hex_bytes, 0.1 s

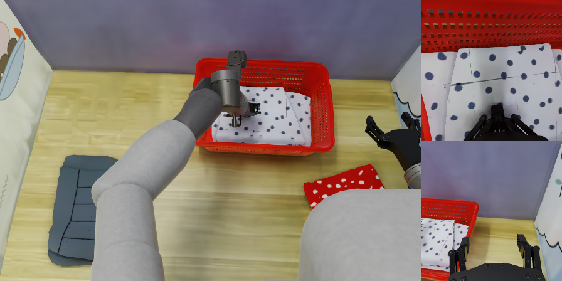R 379 762 434, -14 27 95, 99 2 14, 72. L 98 947 555, 27 90 33, 96 -27 -6, 0. Camera 980, 0 89 45, 100 0 0

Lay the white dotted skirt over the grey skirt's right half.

800800800800800800000801804801800800800FFF
